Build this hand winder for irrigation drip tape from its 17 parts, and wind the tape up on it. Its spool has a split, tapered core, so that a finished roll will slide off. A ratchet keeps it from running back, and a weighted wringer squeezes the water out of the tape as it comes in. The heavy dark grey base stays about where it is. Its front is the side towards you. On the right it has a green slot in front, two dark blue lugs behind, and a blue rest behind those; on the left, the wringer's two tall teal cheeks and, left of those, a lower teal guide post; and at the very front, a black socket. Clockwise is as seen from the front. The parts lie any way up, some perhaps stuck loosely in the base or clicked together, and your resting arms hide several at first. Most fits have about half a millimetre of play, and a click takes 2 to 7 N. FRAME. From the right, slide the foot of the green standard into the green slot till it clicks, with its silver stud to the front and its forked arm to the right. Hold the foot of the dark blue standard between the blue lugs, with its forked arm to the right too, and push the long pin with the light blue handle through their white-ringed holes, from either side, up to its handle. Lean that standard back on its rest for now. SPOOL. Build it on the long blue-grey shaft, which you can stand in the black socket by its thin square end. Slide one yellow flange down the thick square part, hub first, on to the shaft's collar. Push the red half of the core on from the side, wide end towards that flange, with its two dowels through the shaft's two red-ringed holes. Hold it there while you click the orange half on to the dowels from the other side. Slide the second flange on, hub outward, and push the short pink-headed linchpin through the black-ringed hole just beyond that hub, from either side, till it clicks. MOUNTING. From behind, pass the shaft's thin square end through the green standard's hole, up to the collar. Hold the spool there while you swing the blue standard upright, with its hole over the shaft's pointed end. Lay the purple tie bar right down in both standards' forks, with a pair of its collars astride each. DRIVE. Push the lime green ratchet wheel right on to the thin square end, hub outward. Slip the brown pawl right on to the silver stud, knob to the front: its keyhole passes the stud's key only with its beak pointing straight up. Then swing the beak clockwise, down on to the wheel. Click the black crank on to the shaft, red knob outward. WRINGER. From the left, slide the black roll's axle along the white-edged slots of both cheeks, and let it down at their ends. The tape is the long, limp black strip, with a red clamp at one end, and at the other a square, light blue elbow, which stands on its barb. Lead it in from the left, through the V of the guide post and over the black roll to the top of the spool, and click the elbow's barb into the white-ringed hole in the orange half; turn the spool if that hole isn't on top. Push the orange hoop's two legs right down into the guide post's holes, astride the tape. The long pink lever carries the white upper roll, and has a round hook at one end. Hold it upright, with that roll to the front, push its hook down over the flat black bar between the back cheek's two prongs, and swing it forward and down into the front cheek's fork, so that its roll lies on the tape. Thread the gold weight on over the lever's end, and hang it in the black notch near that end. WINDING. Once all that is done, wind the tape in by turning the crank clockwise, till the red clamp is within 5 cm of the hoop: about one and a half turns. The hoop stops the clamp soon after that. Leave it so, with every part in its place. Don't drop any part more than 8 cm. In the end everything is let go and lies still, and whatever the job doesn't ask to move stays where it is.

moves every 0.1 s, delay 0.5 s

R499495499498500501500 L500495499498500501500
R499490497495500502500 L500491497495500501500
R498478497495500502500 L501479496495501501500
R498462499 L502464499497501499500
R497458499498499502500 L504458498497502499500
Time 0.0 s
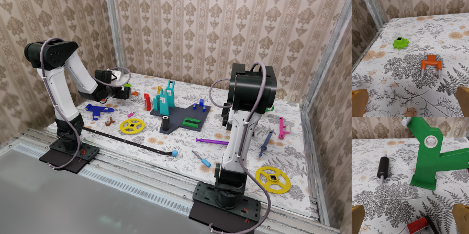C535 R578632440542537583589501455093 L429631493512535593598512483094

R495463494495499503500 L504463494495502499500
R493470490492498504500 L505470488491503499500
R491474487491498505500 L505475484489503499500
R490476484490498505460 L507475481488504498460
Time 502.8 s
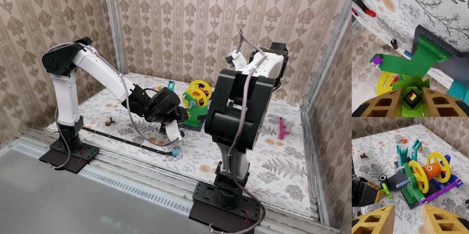C535 R543588417444544570578501562027 L512623421560552560425562522019

L514481499499504492490
L515480498498504492490
L514480498498504492490
L514481498498503492490
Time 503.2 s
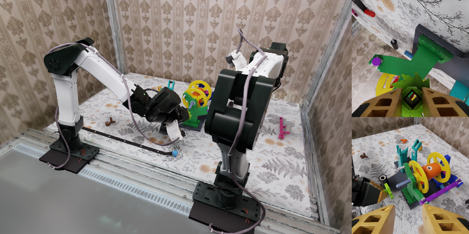C535 R543588417444544570578501562027 L513623423560552561424561523019

L513481499499503492490
L511482499499502493490
L508484499499501494490
L506486499500500496490
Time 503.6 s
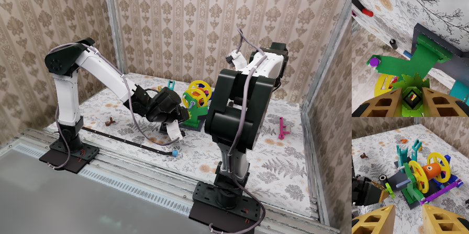C535 R543588417444544570578501562027 L513624423560552560424561523019

L504488499500500497490
L502490500
L500494500
L499495500
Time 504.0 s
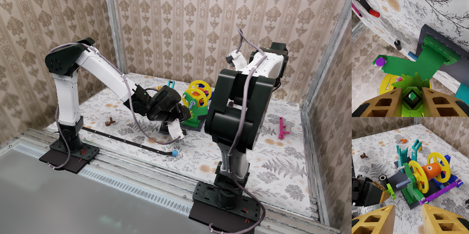C535 R543588417444544570578501562027 L515622423564551558427564524019

L499496500
L499497500
hold
hold
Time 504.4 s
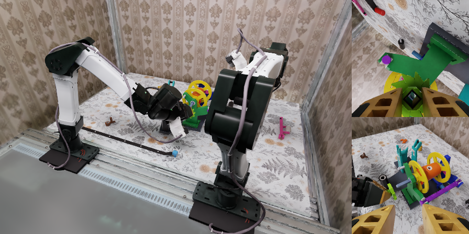C535 R543588417444544570578501562027 L516621423565549558429566524019

hold
hold
L500498501500500500490
L500496503500501499490
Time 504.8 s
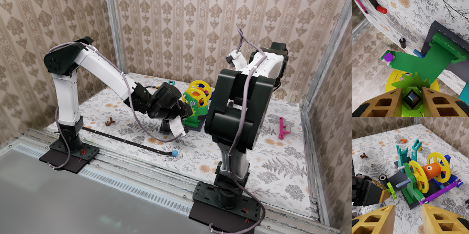C535 R543588417444544570578501562027 L516619423566548558429566524019

L501495503
L500498506
L499502507500500500490
L498504507
L499504504
L499504502
L499504501
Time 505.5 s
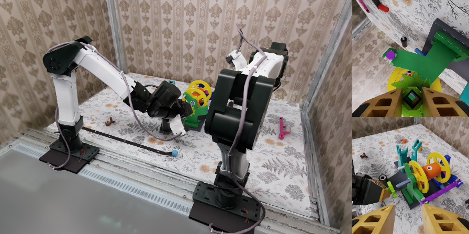C535 R543588417444544570578501562027 L516618424566548558430567525019

L499504501
L499504501
L499504501
L499504501
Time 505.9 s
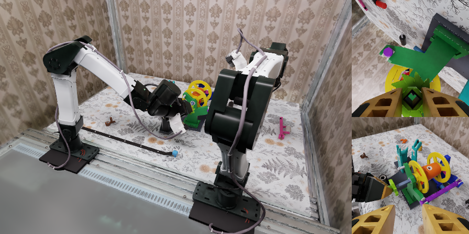C535 R543588417444544570578501562027 L516618425565548559429566524019

L498505500
L497506500
L497505500
L498503500
hold
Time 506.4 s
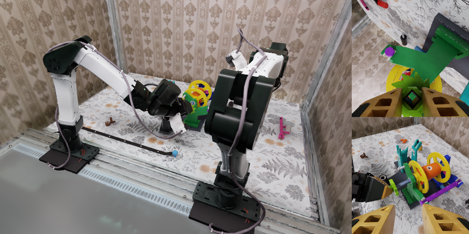C535 R543588417444544570578501562027 L517617425566547558430567525019

hold
hold
L500501501501500502490
L501502502502500504490
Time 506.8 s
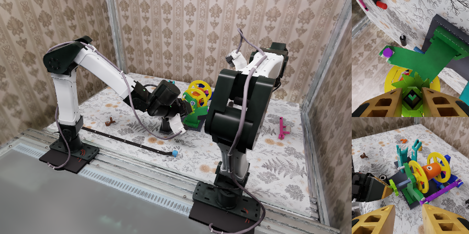C535 R543588417444544570578501562027 L516618425566548558430567525019

L501502503502500504490
L502502504502500504490
L503502504501500504490
L503501504501500503490
L504501502
L504501501
L504501501
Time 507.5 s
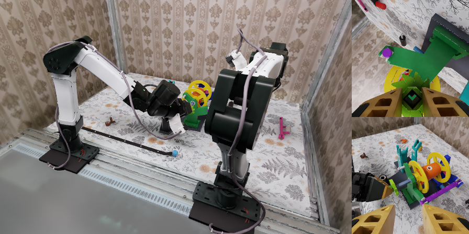C535 R543588417444544570578501562027 L516618426566548558429566526019

L504501501
L504501501
L503501501
L502503501
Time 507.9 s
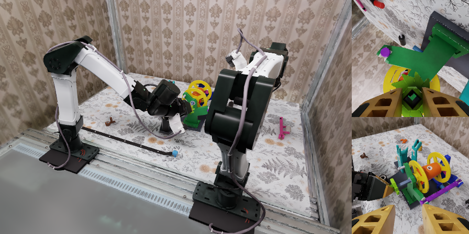C535 R543588417444544570578501562027 L516618427565548559429565526019

L501505501
L500506501
L499506501
L499504501
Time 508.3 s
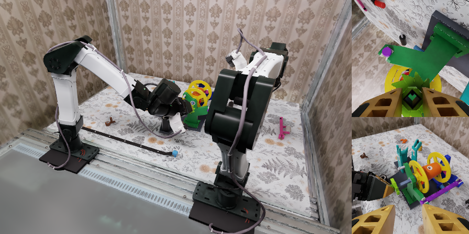C535 R543588417444544570578501562027 L516617427566548558429565526020

L499502501
hold
hold
hold
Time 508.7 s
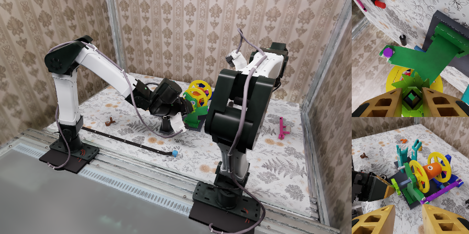C535 R543588417444544570578501562027 L517618427565548558428565526020

L501499501
L503498503501500501490
L504498506
L504497508
L504497508
L505497508
L506497508
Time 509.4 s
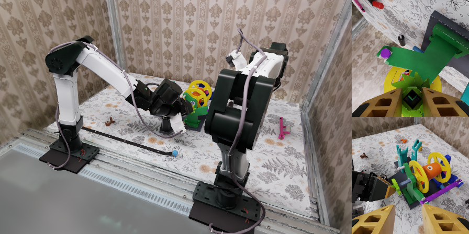C535 R543588417444544570578501562027 L517618427564549559428564526019

L506497509
L507497511
L507497511
L506497511
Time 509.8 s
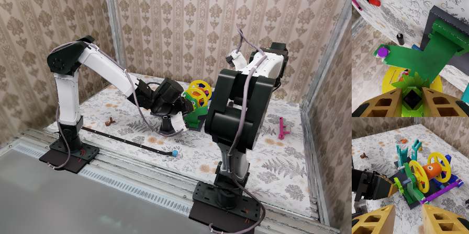C535 R543588417444544570578501562027 L518618430563549560427563526019

L506497511
L506497511
L507497512
L505497512
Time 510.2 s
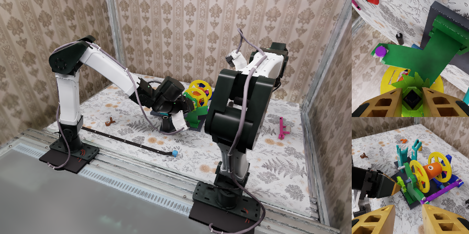C535 R543588417444544570578501562027 L518619432563550559426562527019

L504497513501498497490
L503497512501498497490
L502496511501497498490
L501496510501497498490
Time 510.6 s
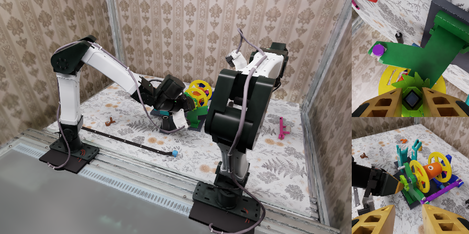C535 R543588417444544570578501562027 L519619434563550559426562527020

L500495510501497498490
L499495511502497498490
L499494512502496498490
L499494513502496497490
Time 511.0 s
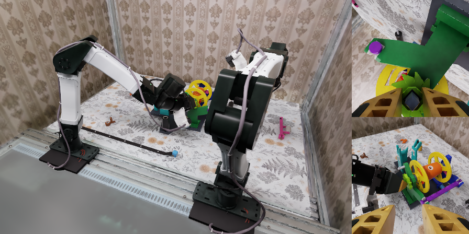C535 R543588417444544570578501562027 L520619437563550559426562527020

L499493514502495497490
L498493515502495497490
L498492516502494497490
L497492517502494497490
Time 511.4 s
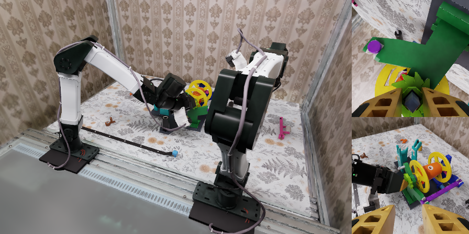C535 R543588417444544570578501562027 L520619437563550559426562527020

L497491519503493497490
L497491520503493496490
L496490521503492496490
L496490523503492496490
L496489524504491496490
L496489526504491496490
L500500500500500500490
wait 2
L499500502
L501497501499500496490
L503494501498500492490
L504491500496500488490
L505489500496501484490
L505491500494501481490
L500500500500500500490
L500500500500500500490
hold
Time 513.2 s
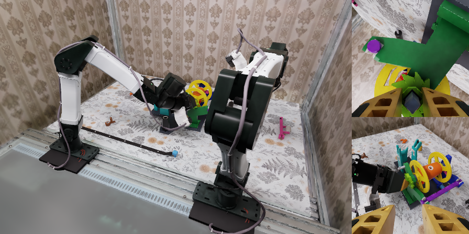C535 R543588417444544570578501562027 L521619438564550559426562527020

hold
hold
L502497500499501497490
L503495499498501494490
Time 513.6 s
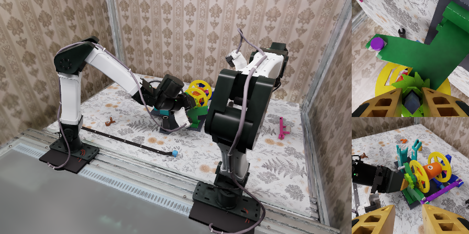C535 R543588417444544570578501562027 L521619438566547559430566526020

L503494499498501492490
L503494499497501491490
L503494499496501489490
L504495499495501487490
L500500500500500500490
L500500500500500500490
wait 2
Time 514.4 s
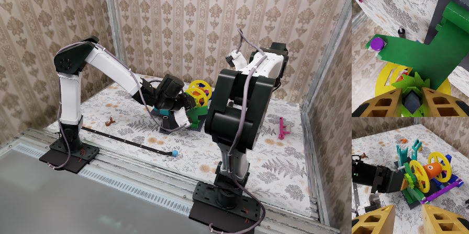C535 R543588417444544570578501562027 L521619438566546559430567526020

hold
L499498499
L498497498500500499490
L500497497499500498490
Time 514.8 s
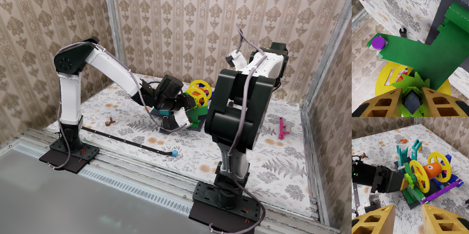C535 R543588417444544570578501562027 L521619438567545559432569525020

L501497495
L501496495499501496490
L501495495498501495490
L502495495498501493490
L502495495497501491490
L502495495496501489490
L502495495495501487490
L502495495494501485490
L502495495494501484490
L502495495494502484490
L502495495494502484490
L502494496493502484490
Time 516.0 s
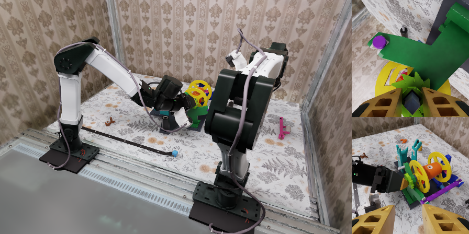C535 R543588417444544570578501562027 L521619437568544559434571525020

L502494496493501483490
L502494496493501483490
L502494496494501483490
L502494496494501483490
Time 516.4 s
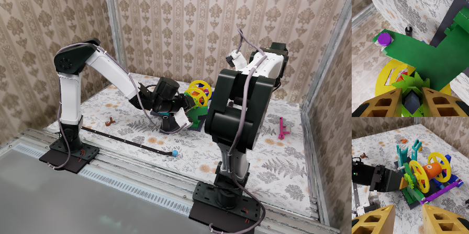C535 R543588417444544570578501562027 L521619437572539558441577522020

L501494496494501483490
L501494496494502483490
L500494496494502483490
L500494496494502483490
